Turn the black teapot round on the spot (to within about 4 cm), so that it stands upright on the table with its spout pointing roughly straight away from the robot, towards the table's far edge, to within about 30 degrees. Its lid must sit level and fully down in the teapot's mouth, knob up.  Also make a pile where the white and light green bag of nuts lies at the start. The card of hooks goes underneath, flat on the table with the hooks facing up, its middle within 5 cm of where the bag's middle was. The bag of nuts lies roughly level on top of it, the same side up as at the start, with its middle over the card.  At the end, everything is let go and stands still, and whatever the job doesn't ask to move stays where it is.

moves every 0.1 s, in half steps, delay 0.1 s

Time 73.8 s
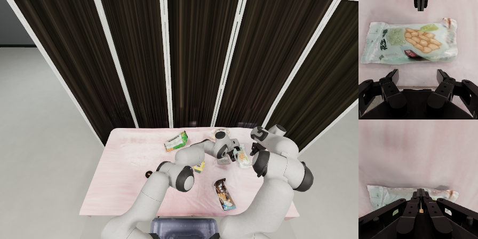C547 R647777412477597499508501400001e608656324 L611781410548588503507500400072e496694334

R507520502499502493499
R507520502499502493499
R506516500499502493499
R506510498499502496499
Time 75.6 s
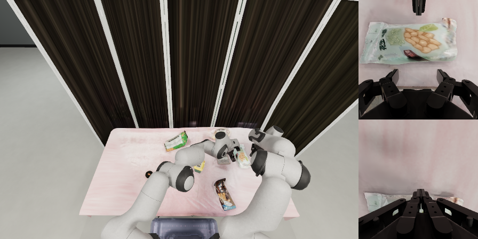C547 R648782412481598499507500400001e607658326 L611782410548588502507499400072e496695334

R497540500 L507544505
R497530503 L508530506
R498520507 L512516508506502498500
R498512507 L511510506506502498500
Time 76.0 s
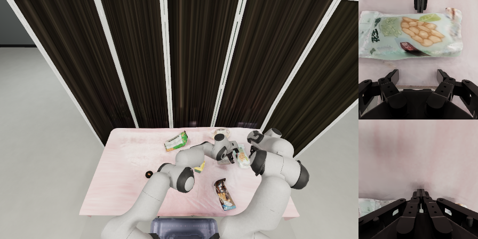C547 R648787411481598498506500400001e608659327 L610788409548588501508497400072e497699334

R497508508 L512510505506502498500
R484506506 L518508505507502499500
R470504505 L522506504507502499500
R460504506 L529506506506504500500
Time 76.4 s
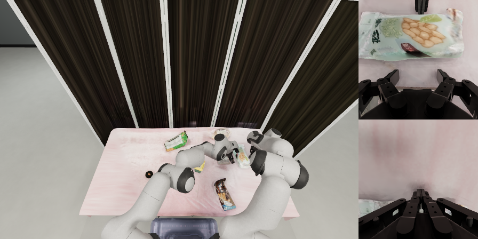C547 R648787411481598499507500400001e608659327 L612788410548588502508498400072e498700333

R450504504 L534506505
R453504501 L527508506
R462504499 L519510507506502500500
R470498497 L511498506506502500500
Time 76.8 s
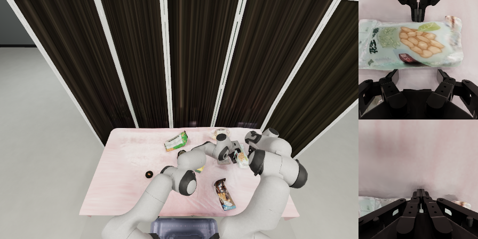C547 R644787412483598499507500400001e606658327 L615788410548588501507497400072e500703332

R475492496 L508486506506502500500
R475462496 L507452505506502500500
R475432496 L505422503506502500500
R476434497 L506426500
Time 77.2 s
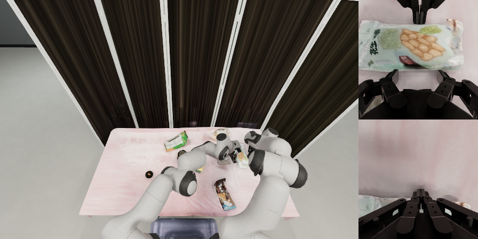C547 R645785412483599500507501400001e606657326 L615785411549587502508498400072e500703331

R475444493 L504440496
R472466487495500507499 L499464490
R471482483495500507499 L499484487
R471492483494500508499 L498492486
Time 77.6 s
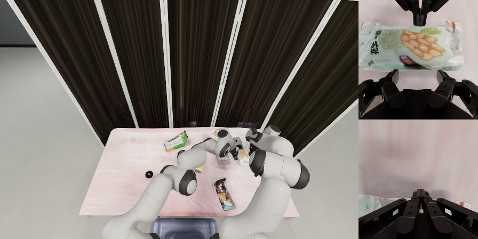C547 R645779413484599502506503400001e605654324 L616779412549587503507499400072e500700332

R471492486494498508499 L499494487
R474490489495498507499 L501490489
R476490491497498505499 L505488493
R480492496 L507488496
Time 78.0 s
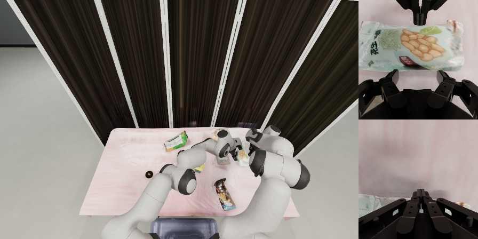C547 R644779412483598500506501400001e604654324 L615779411548588502507498400072e499698332

R482494497 L509492498
R482496497 L509496498
R482498497 L509496498
R483498499 L509496498
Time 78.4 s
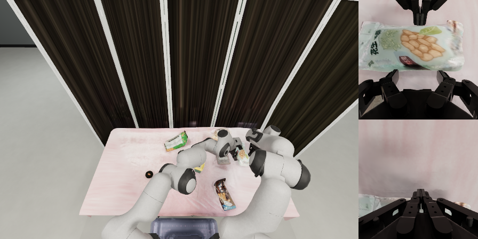C547 R643779412482598500506501400001e604654324 L614778410548588502506498400072e499697332

R483498499 L510496499
R483496499 L510496499
R484496500 L510496499
R484496500 L510496499
R484496500 L510496499
R484496500 L511496501
R484496500 L511496501
R484498500 L511496501
R484498500 L511496501
R484498500 L511496501
R463498501 L489498499
R443498499 L469498498
